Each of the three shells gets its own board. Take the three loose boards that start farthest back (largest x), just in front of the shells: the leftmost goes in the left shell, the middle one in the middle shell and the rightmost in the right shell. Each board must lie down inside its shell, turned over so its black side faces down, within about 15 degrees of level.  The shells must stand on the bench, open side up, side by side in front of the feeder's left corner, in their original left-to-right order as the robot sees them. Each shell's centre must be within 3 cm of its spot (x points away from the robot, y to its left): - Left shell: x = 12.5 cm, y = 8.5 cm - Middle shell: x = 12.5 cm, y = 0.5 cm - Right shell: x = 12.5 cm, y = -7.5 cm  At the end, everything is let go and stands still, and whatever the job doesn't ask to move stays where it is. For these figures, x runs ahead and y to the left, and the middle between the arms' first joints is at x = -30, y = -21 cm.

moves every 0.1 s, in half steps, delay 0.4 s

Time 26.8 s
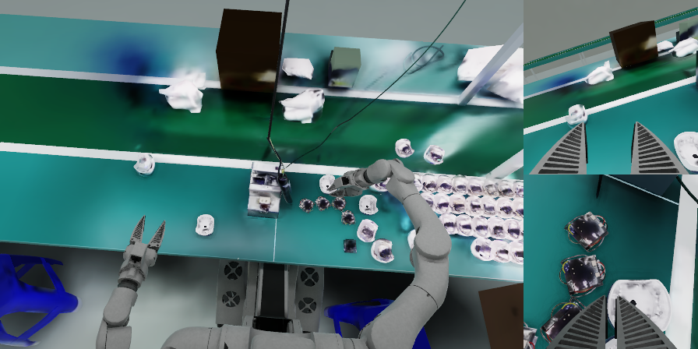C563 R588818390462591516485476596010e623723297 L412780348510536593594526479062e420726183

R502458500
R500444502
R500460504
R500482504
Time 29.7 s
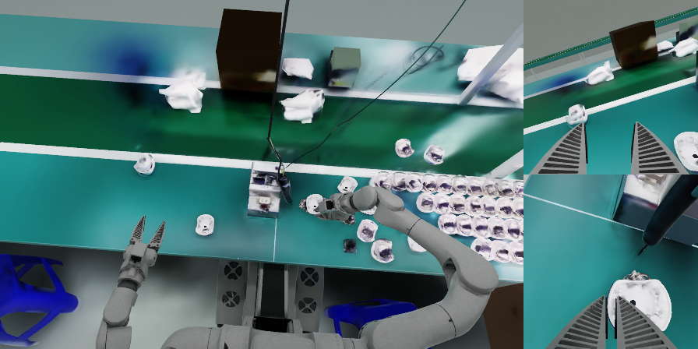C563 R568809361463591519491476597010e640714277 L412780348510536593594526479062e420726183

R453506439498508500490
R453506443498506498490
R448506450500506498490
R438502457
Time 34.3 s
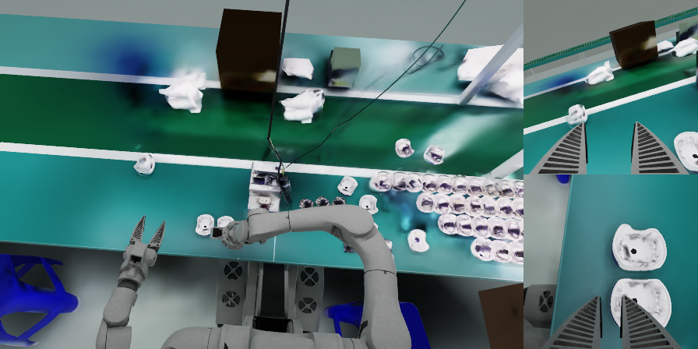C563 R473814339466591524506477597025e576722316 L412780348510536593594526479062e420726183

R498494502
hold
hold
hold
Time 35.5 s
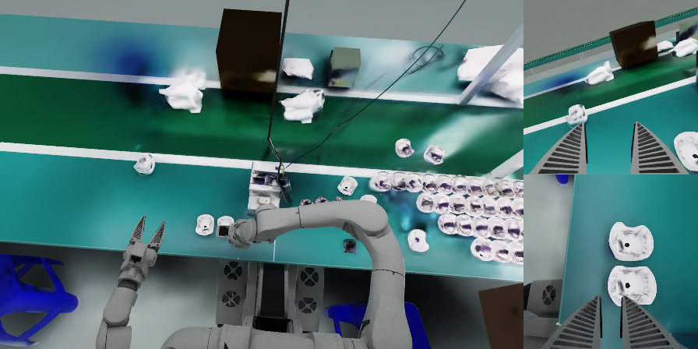C563 R481806338467591525508477597027e584716317 L412780348510536593594526479062e420726183

R575502514500508500500
R575500514502510500500
R575500514500510500500
R575502514500508498500
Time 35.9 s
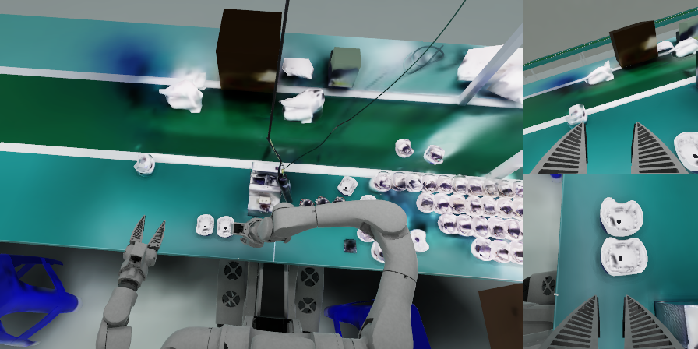C563 R494805340469591526513477597032e595713316 L412780348510536593594526479062e420726183

R577502514500508498500
R577500512500510498500
R577500514502510500500
R577502514502508500500
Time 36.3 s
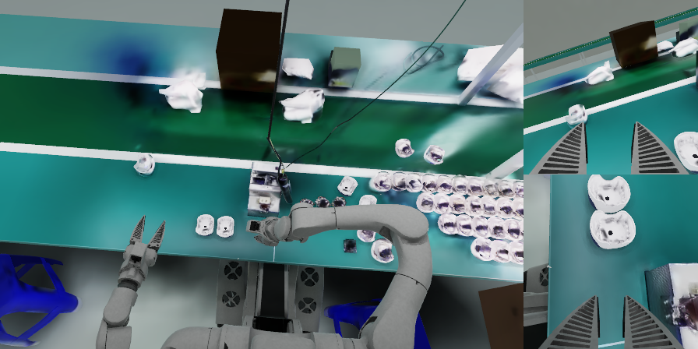C563 R508805342470591527519478596032e607712311 L412780348510536593594526479062e420726183

R577502512500508498500e553486460
R575500516500510498500e547484460
R572496523502510500500
R572498523500508500500
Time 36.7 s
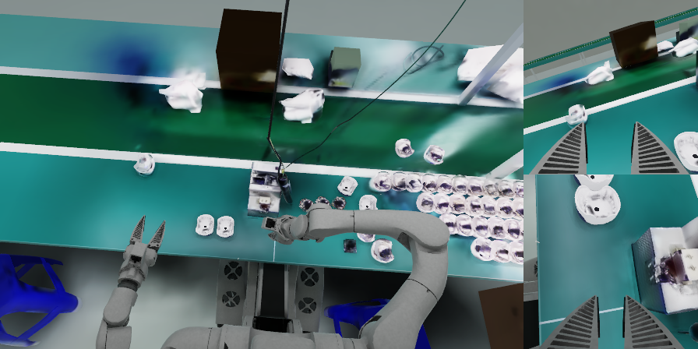C563 R522805344472591529524477594032e618711305 L412780348510536593594526479062e420726183

R572500521500508500500
R572498524500510500500
R572500524500510500500
R570500529502510500500
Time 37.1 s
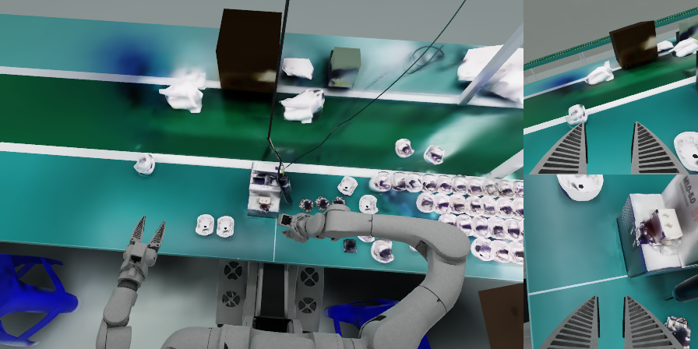C563 R536805346474592530529477593032e628709297 L412780348510536593594526479062e420726183

R573500530500510498500
R571500533500508498500
R571498537502508500500
R569498535500510500500
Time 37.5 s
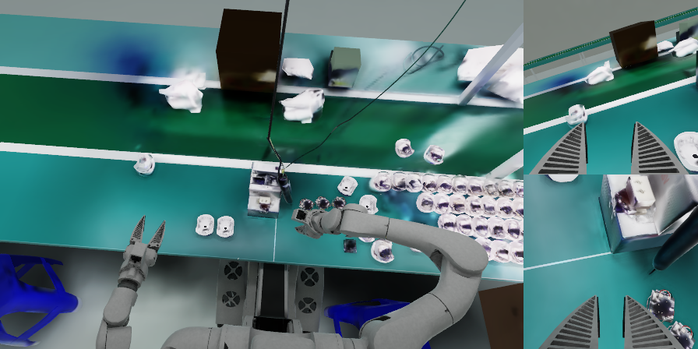C563 R550805351476592532534477591032e634708289 L412780348510536593594526479062e420726183

R569500537500510500500
R567500541500510498500e508510479
R567500539500510498500e507512483
R569508535498510498500
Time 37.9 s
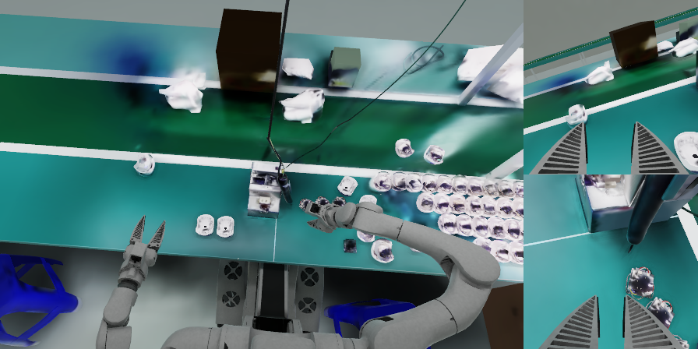C563 R563805356478592533539477589032e638707282 L412780348510536593594526479062e420726183

R567508537500510498500
R563504541500508498500
R563502541500508500500
R564500543500508500500
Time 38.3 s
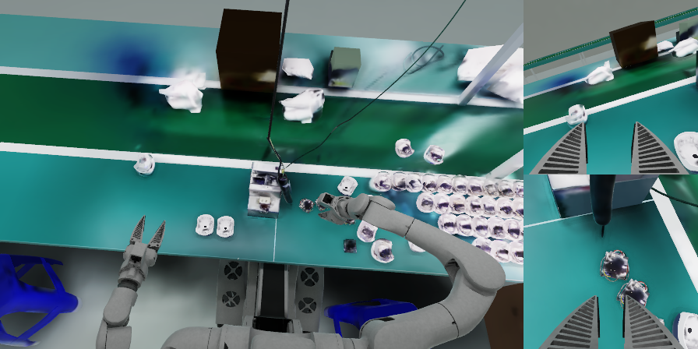C563 R574804364480592534544477587032e640708279 L412780348510536593594526479062e420726183

R563502541500510498500
R559502540500508498500
R549504532500506498500
R540504525
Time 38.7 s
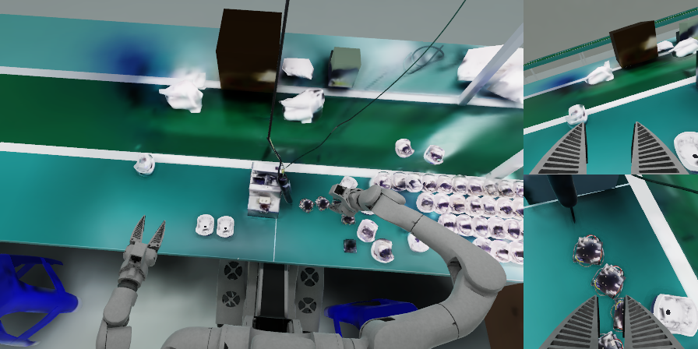C563 R586805373482592535549477584032e640708279 L412780348510536593594526479062e420726183

R523504512
R521506508500502498500
R523506510
R523506510500504498500
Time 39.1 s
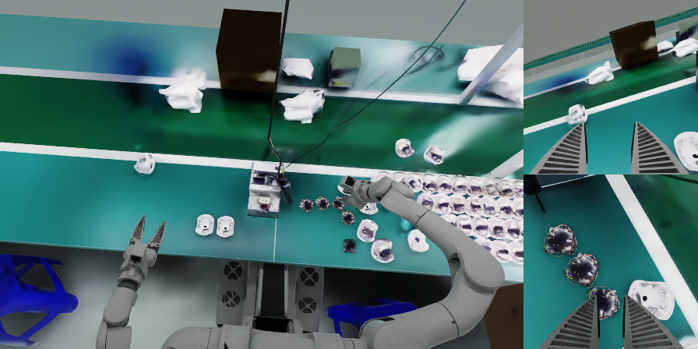C563 R596804380485592536553477581032e640708280 L412780348510536593594526479062e420726183

R519506507
R516506505
R514506505
R512506505
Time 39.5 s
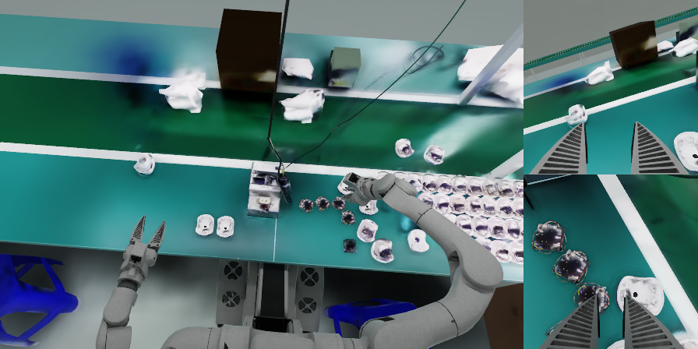C563 R600804383485592537555477580032e639708280 L412780348510536593594526479062e420726183

R512506503498502500500
R514506503
R510506501
R506504500
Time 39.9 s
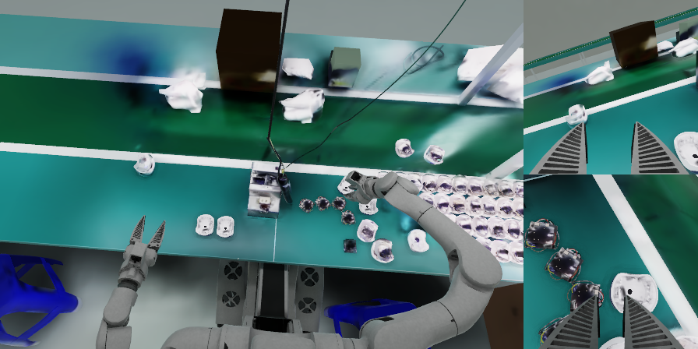C563 R602804384486592537556476580032e639708281 L412780348510536593594526479062e420726183

R504504498
R504504498
R504504498
R504504498
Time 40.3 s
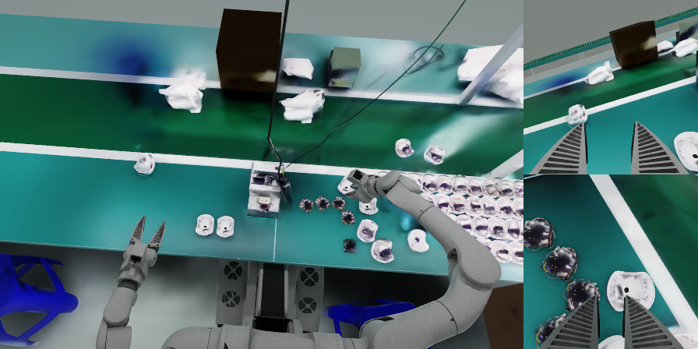C563 R603804385486592537557477579032e639708281 L412780348510536593594526479062e420726183

R504504498
R504504500
hold
hold
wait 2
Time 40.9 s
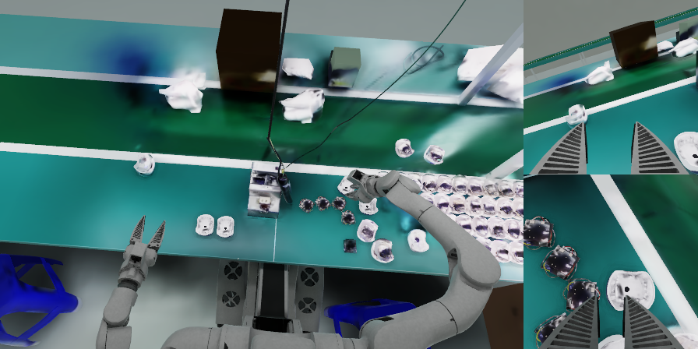C563 R604804385486592536556477579032e639708282 L412780348510536593594526479062e420726183

R492524507
R485548515500502498500
R481562519
R481558519
R487538513
R491520509
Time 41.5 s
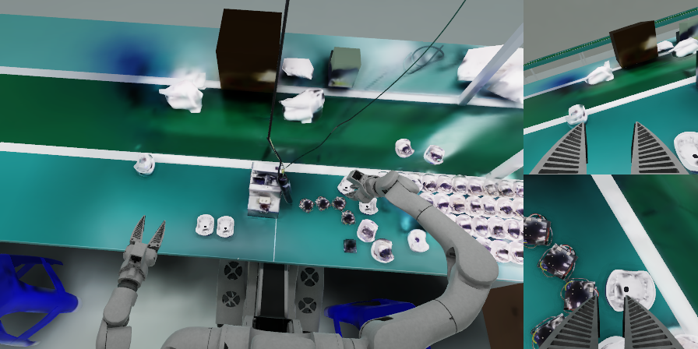C563 R604808386487592536556477579032e638710283 L412780348510536593594526479062e420726183

R493510509
R492504507
R494500504
R494496504
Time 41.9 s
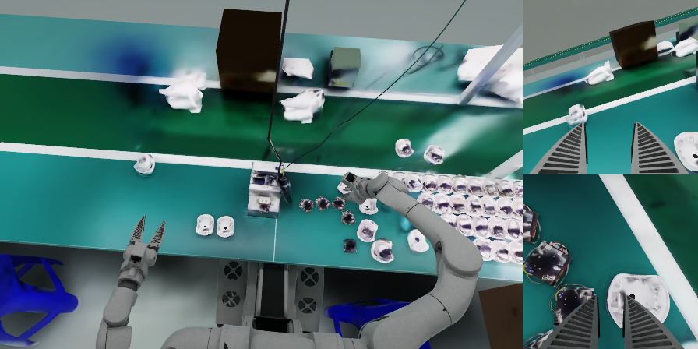C563 R602818389488593536556477579032e635714287 L412780348510536593594526479062e420726183

R496496502
R496496502502502502467
R496496502502502502467
R498498500500502502486
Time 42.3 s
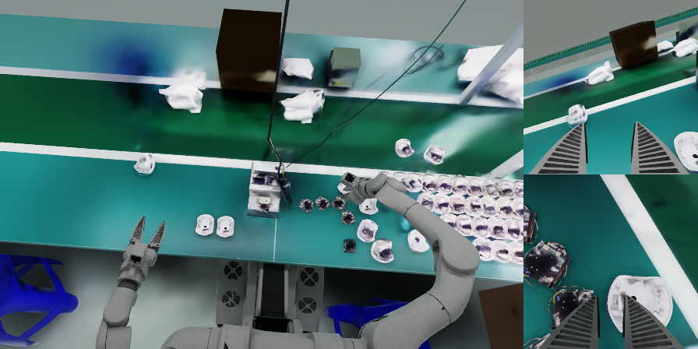C563 R602819390488593536556477579032e634714288 L412780348510536593594526479062e420726183

R498500498498502500489
R500500498498502500489
R500502498500500500489
R500490498
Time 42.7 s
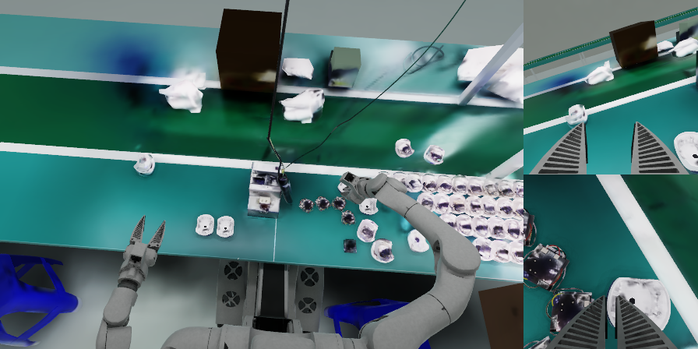C563 R601818390488592537557476579011e634714287 L412780348510536593594526479062e420726183

R500478498
R502458500
R502444504
R502460506e504496496
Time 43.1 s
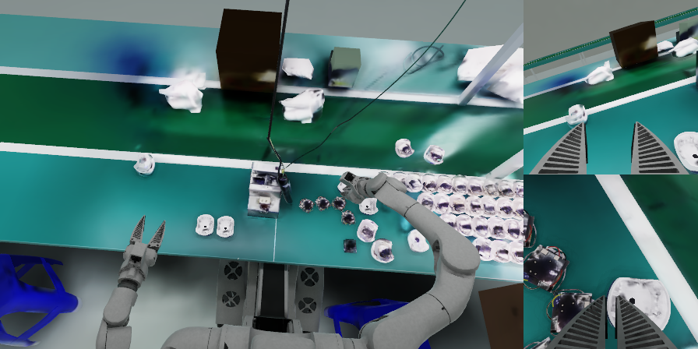C563 R601818390488592537557476579011e634714288 L412780348510536593594526479062e420726183

R502480506e502506498
R508506495
R508504497
R506498504
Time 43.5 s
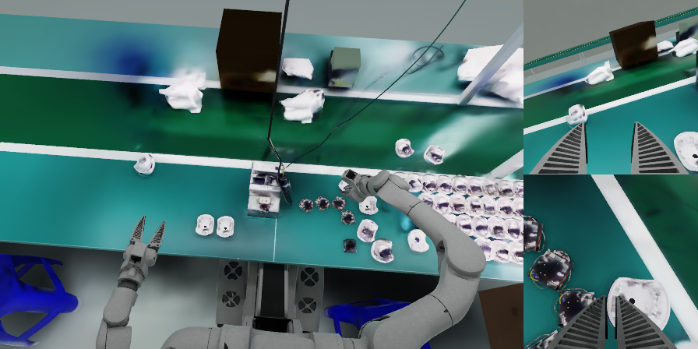C563 R600811390487592537557477579011e635712287 L412780348510536593594526479062e420726183

R506496504
R504498502
hold
hold
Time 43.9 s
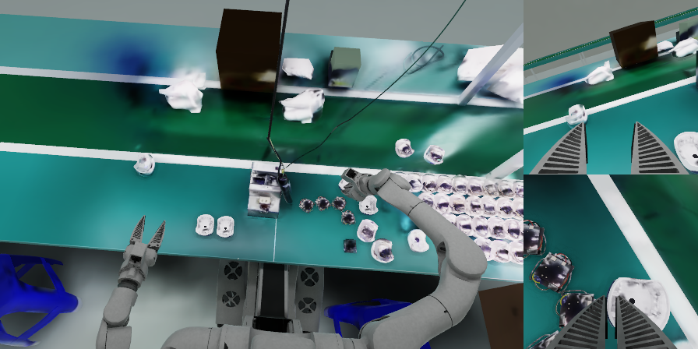C563 R600810390487592536557477579011e635712286 L412780348510536593594526479062e420726183

hold
R483498483
R463500467
R448500454498496502490
R446502448498490502490
R450500452500490500490
